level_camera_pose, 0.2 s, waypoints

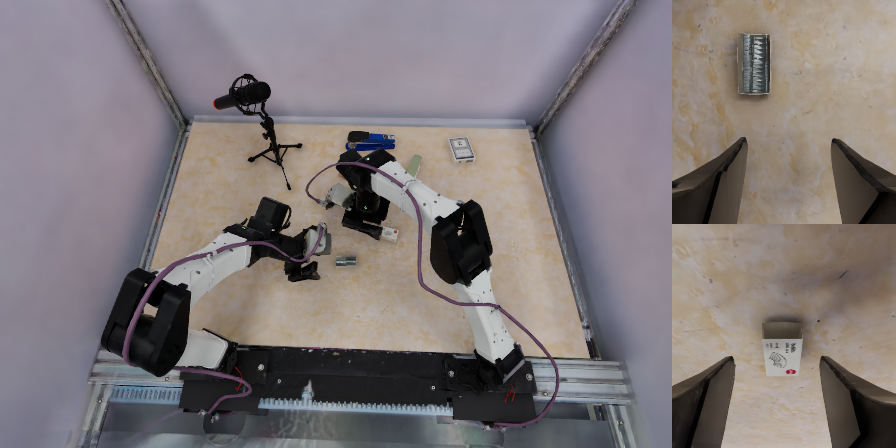R 101 866 444, 0 100 0, 30 0 95, 61. L -57 842 326, 79 62 -1, -1 0 -100, 58. Camera 913, -1 89 46, 100 1 0
R525717361500600500530500595061 L486711332579562499499500400058

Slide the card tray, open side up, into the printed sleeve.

R526720362500600500530500595061
